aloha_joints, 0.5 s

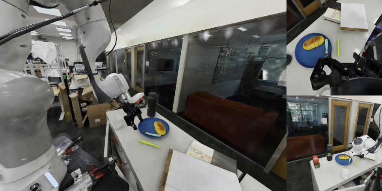R joints 12 12 -23 -149 -72 150 -42, 414 -152 125, 7 -56 -82, -99 -14 1, 88. Camera -32 -422 509, 82 46 -34, 50 -86 3
[0.218, 0.201, -0.396, -2.594, -1.256, 2.620, -0.733, 1.00]

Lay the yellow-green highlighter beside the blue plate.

[0.216, 0.209, -0.396, -2.589, -1.259, 2.624, -0.729, 1.00]
